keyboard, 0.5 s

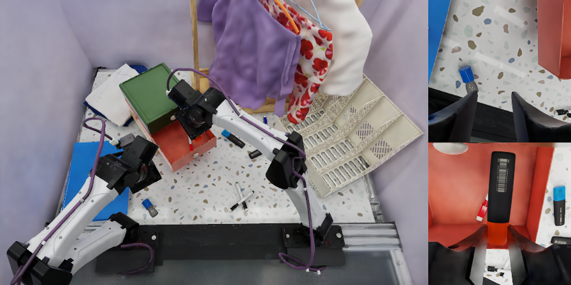R -60 810 473, -25 90 34, 79 -1 61, 27. L -201 826 312, -7 90 44, 87 -16 46, 44. Camera 973, 1 88 48, 100 -1 0

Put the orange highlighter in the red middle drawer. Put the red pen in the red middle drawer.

R> f21 k1 l2 x27 L> a14 f27 s16 k8 q5
